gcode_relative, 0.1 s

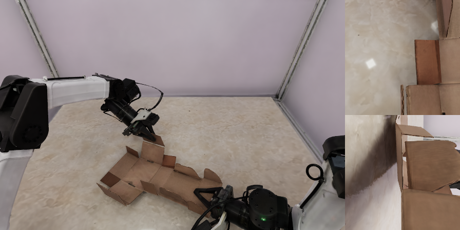R 171 -69 72, 57 78 -26, 13 22 97, 1. L 356 73 101, -30 -71 -64, -86 49 -13, 1. Camera -86 4 580, 76 0 -65, 0 -100 0

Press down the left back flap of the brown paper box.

T1 G91 G1 X-0.3 Y0.5 Z0.9 A-0.2 B0.2 C0.0 S0.0
T2 G91 G1 X1.1 Y0.3 Z-0.2 A-0.4 B0.2 C-0.1 S0.0
